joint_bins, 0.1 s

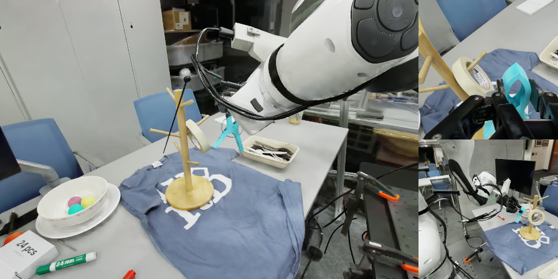R joints -3 -3 26 -145 -86 130 -28, 527 56 304, 63 -59 -51, -76 -59 -25, 33. Camera 344 491 470, 46 -77 -45, -87 -50 -4

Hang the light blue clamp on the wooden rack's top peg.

130 128 131 131 123 126 114 1
